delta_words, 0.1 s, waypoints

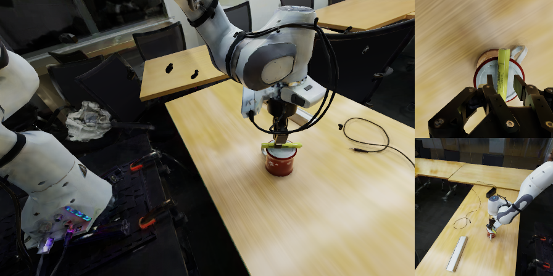R 143 432 426, -3 100 1, 18 -1 98, 37. Camera 558, -12 67 74, 99 17 0

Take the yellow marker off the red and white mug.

R right 12 down 17 away 1 tipnear 1 tipright 2 close 1
